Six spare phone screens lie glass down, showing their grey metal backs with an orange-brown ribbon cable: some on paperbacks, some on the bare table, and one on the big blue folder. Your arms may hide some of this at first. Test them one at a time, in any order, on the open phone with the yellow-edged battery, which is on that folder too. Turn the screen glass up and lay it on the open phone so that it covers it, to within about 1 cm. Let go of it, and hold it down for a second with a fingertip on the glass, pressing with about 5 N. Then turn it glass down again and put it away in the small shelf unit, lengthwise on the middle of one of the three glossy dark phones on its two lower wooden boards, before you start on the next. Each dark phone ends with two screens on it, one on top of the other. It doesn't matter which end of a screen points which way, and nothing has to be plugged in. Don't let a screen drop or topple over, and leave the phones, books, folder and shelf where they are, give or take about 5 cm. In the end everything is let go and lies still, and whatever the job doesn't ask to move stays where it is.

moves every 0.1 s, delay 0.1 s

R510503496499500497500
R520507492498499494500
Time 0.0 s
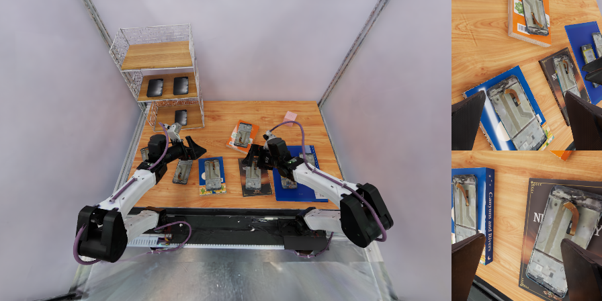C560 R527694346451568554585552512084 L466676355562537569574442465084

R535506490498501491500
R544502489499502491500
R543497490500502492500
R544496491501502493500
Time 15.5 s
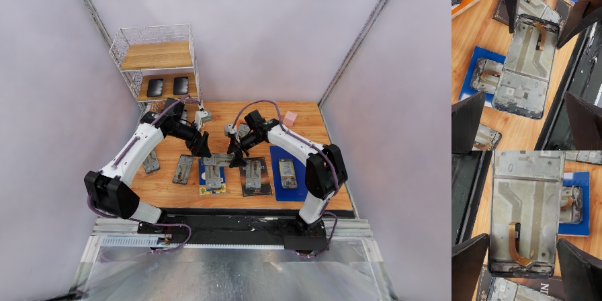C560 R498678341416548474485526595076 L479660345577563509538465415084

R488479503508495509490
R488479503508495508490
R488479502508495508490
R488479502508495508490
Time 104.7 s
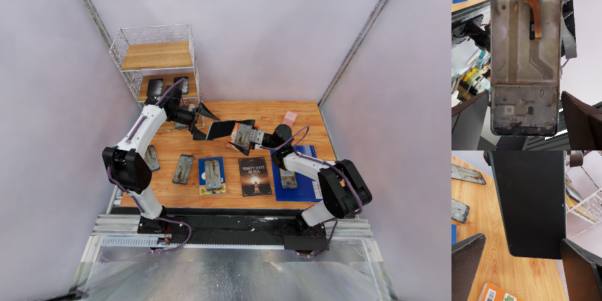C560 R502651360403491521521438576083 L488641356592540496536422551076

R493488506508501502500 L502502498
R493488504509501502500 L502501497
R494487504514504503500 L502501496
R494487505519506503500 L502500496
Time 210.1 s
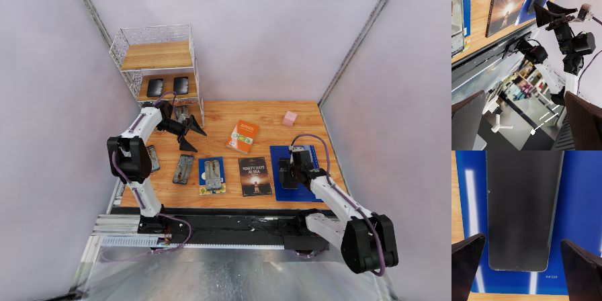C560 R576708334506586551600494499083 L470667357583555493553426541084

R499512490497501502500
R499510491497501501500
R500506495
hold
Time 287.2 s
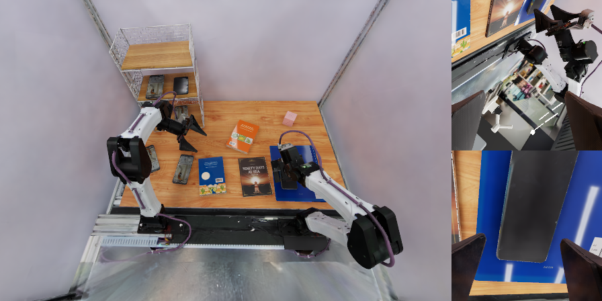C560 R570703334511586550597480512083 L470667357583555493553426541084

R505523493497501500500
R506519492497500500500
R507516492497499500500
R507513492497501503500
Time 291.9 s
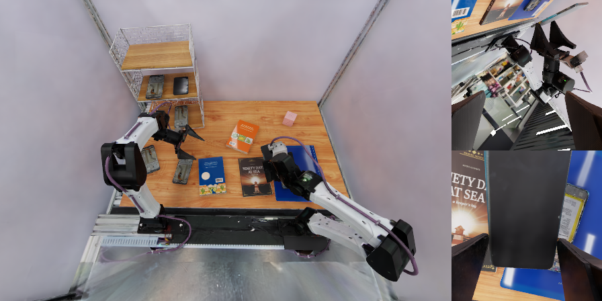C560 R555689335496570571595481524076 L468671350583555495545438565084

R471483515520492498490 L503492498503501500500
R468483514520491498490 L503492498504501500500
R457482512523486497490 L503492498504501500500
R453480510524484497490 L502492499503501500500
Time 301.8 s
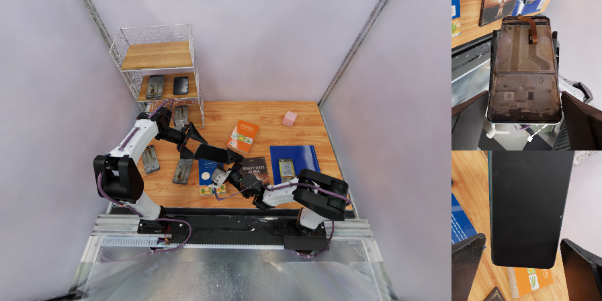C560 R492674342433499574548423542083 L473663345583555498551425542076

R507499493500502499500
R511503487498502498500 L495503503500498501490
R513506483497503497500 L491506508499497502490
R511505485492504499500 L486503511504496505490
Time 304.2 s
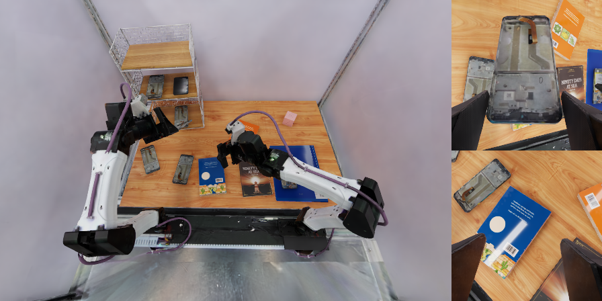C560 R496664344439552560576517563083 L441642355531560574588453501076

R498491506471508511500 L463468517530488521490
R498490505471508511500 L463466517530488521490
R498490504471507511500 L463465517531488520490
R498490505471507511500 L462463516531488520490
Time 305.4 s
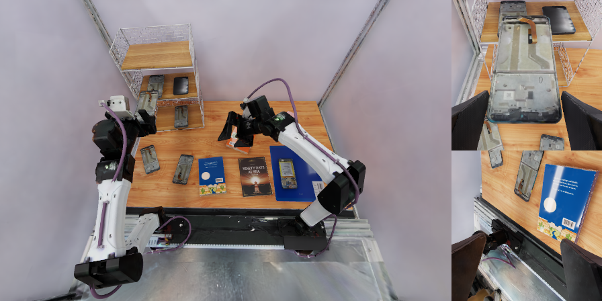C560 R498655351430567526571570508083 L419626363497507600600498503076

R499488505473506510500 L483490550510493504490
R499490504477505508500 L485491543508494503490
R499490503478505508500 L487484540509494503490
R499489505478505509500 L490469538513495503490
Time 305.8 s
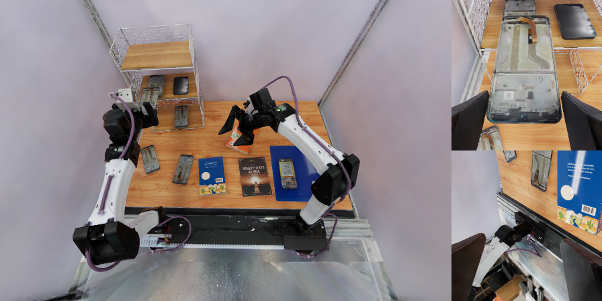C560 R498653353426566517565575488083 L415636378494512599600499506076

R500489506480505508500 L491462537515495503490
R500489507479505508500 L492470539513496503490
R500490507479505508500 L493478536510496502490
R500490506480505508500 L493479533509496502490
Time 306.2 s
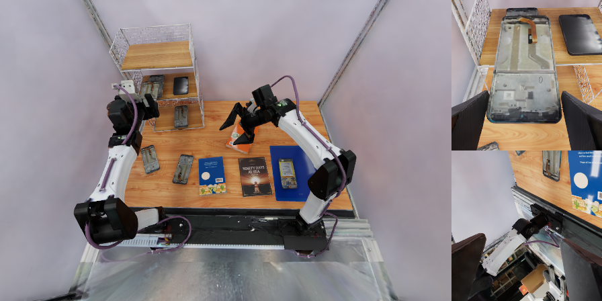C560 R498650355423563510559576472083 L413635389494511599600499506076

R500493504484504506500 L494476524510496502490
R500491506482504507500 L495475519510496502490
R500488508480505508500 L496474517510496502490
R500488509482505508500 L496472515511496503490
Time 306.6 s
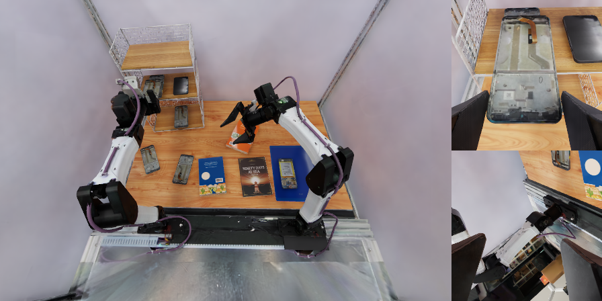C560 R499648356420560504553574460083 L412638396494513599600499506076

R502490509479505508500 L496473511510496502490
R501490508479505508500 L496474506510496502490
R501489508480504508500 L496472504510496502490
R501492508481504507500 L496472504510496502490
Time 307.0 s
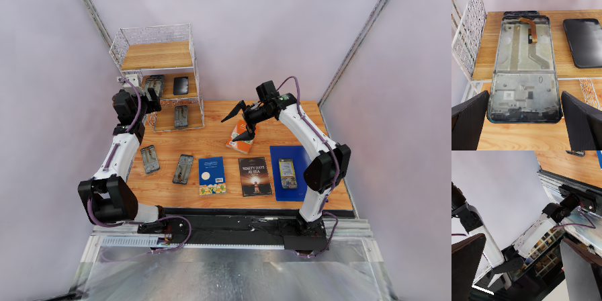C560 R499646358416555500546570446083 L412638399494512599600499506076

R503492509483504506500 L496472504510496502490
R503493509485504505500 L496474503510496502490
R502495508488503504500 L497481502508497502490
R502496507491502504500 L498489501505498501490
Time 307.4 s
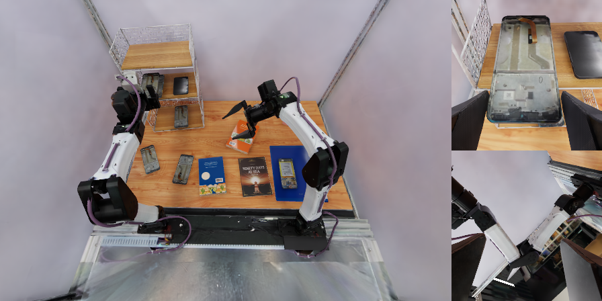C560 R500645360414551497541565436083 L412633400491507599600500509076

R501497506493501503500 L499495500
R501497505494501502500
R501498505495501502500 L501502499
R501498505495501502500 L501502499
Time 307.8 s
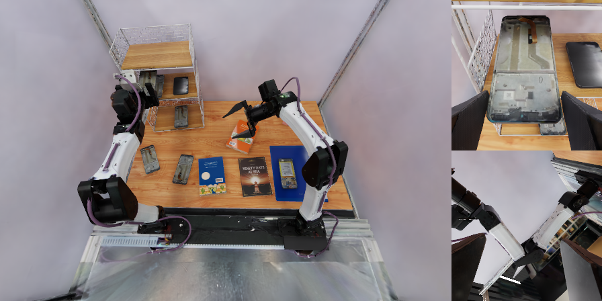C560 R500645360413550496540564434083 L411630400489502599599500511076

R501498505495500502500 L501503499
R501499504496500502500 L501503499
R501499504496500501500 L501502499
L501502499
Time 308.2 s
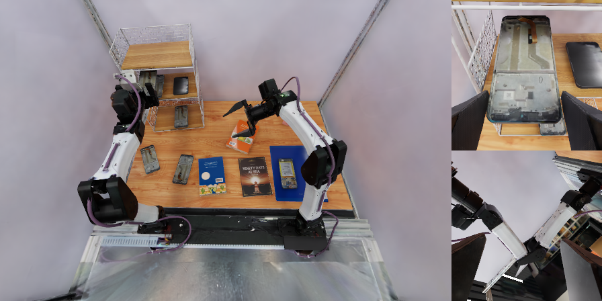C560 R500644361413549495539563433083 L411630400489502599599500511076

L501503499
L500502499
L500502499
L500502499
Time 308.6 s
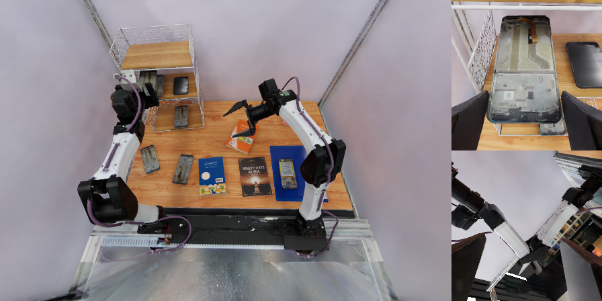C560 R500644361413548494539561431083 L411630400489502599599500511076

L500502499
L500502499
L500502499
hold
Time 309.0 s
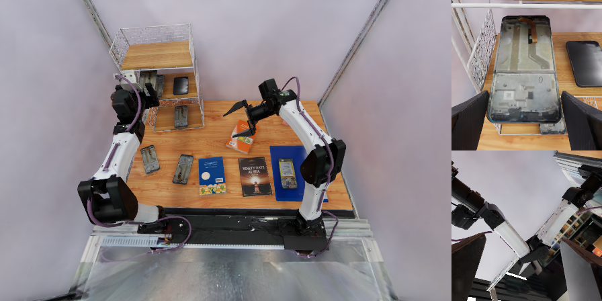C560 R500644361413548494539561431083 L411631400489503599599500511076

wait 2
L500503502499500500490
L500505506
L499509514497500500490
L498514523495500500490
L498518532493501500490
L498520536493501499490
L498518534494501499490
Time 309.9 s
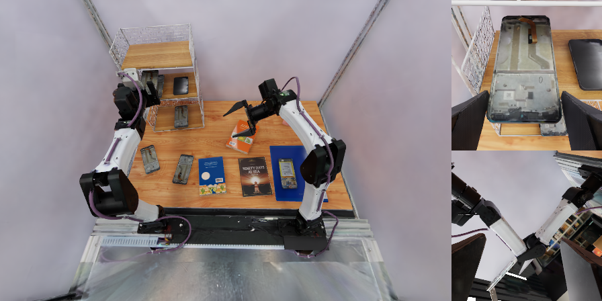C560 R500644361413548494539561431083 L410634405490507599599501510076

L499513531496501500490
L500507523
L501505517
L501506514
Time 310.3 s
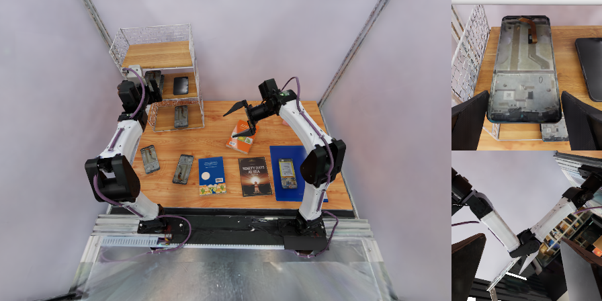C560 R500644361413548494539561431083 L410639413490512599599501510076

L500508512
L500510512
L500507510
L500505508
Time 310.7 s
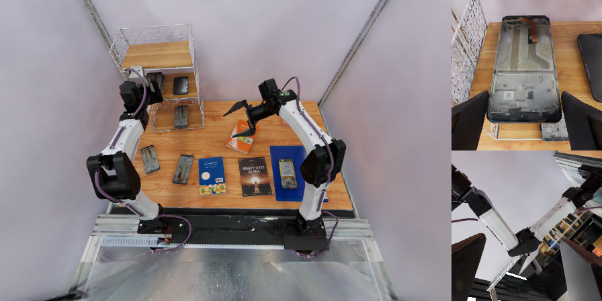C560 R500644361413548494539561431083 L410641414490514599600501510076

L500507507
L500511507
L500515507
L501518506499500500490
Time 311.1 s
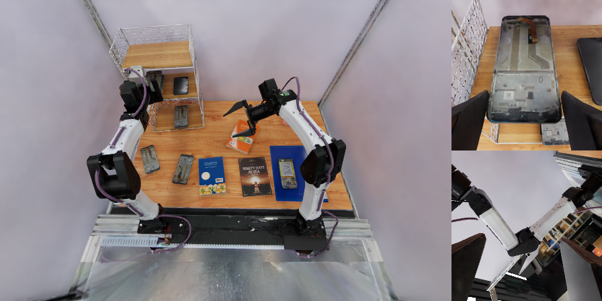C560 R500644361413548494539561431083 L410641415490512599599501510076

L501516506
L500513506
L500512506
L499511505
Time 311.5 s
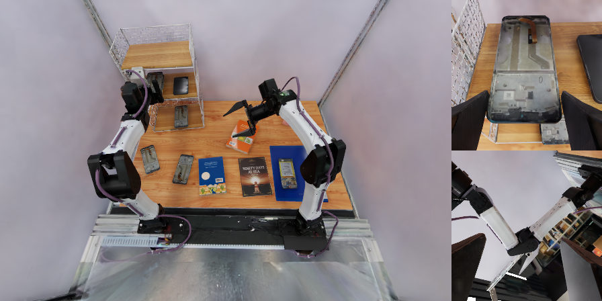C560 R500644361413548494539561431083 L410642415490512599600501510076

L500511505
L500508503
L500502501
hold
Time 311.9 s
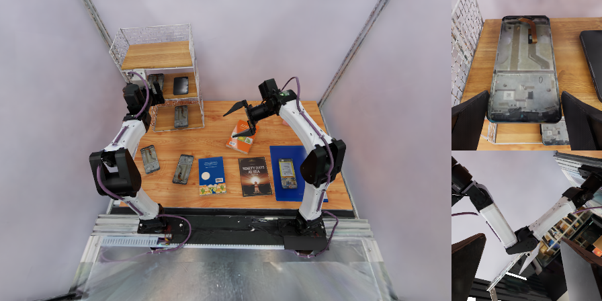C560 R500644361413548494539561431083 L410645417490513599600501510076

hold
hold
hold
L500499499500500500514
L500500499500500499509
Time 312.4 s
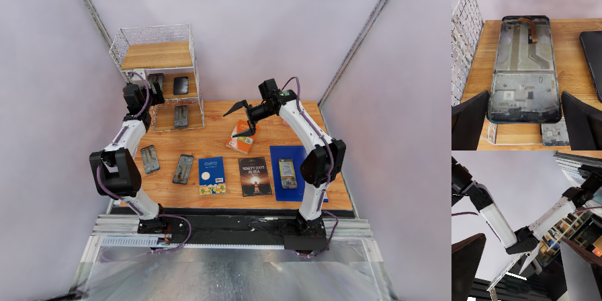C560 R500644361413548494539561431083 L410645417490512599600501510076

L500499499500500499508
hold
L500496499
L500491499
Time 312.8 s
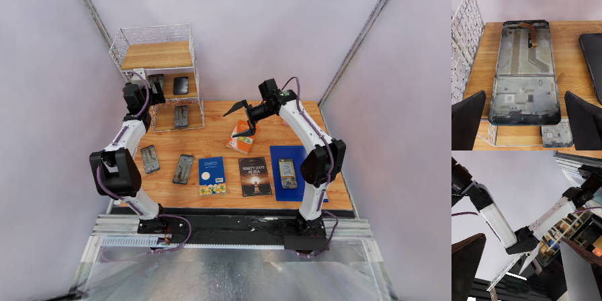C560 R500644361413548494539561431083 L410644417490512599600501510084

L500481494
L500471490500500500500
L500472479500500500500
L500476468499500499500
L500477456
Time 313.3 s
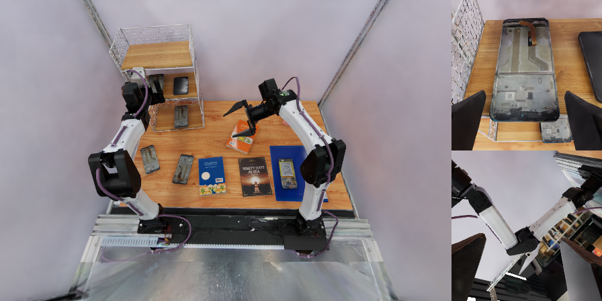C560 R500644361413548494539561431083 L410642415490514599600501510084

L499483450
L497491457497500499500
L500499458494501499500
L501506456492501498500
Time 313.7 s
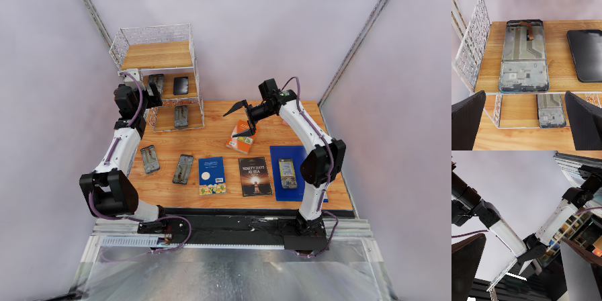C560 R500644361413549494539561431083 L412635403491511599600501509084

L501513458490501498500
L505520458486502497500
L508526461481503497500
L507530470481502497500
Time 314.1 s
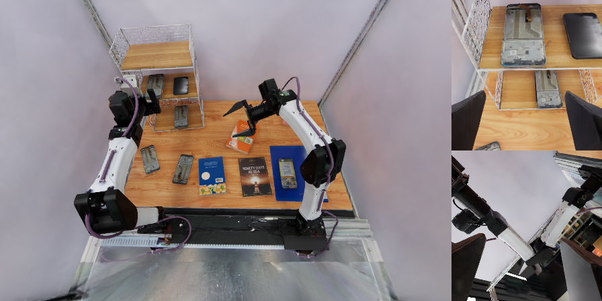C560 R500644361413549494539561431083 L413635391492517598600501508084

L510539469476503496500
L512542467474504495500
L513544463471504495500
L515541462472505495500
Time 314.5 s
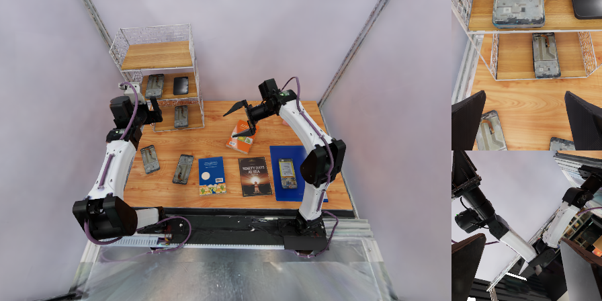C560 R500644361413549494539561431083 L415646383494537593600499507084

L513528468478504496500
L514526467478504496500
L514526465476504495500
L512519471481504496500
